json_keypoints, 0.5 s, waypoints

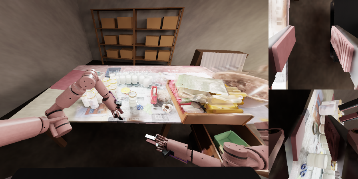R 298 -79 177, 50 80 -32, 27 21 94, 23. L 445 89 195, 1 -35 -94, -100 -1 -1, 42. Base. Camera 53 2 703, 80 0 -60, 0 -100 0
{"right": {"points": [238.2, -175.5, 215.7, 292.4, -83.6, 156.8, 304.1, -74.5, 197.4]}, "left": {"points": [443.8, 131.1, 307.3, 413.8, 89.0, 194.6, 476.2, 89.3, 195.2]}, "base": [0.0, 0.0, 0.000]}

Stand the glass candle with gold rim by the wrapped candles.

{"right": {"points": [238.5, -175.6, 215.4, 292.8, -83.6, 156.8, 304.3, -74.8, 196.7]}, "left": {"points": [444.0, 130.9, 307.3, 413.1, 88.8, 194.7, 476.9, 89.1, 195.1]}, "base": [25.0, -1.0, -0.005]}
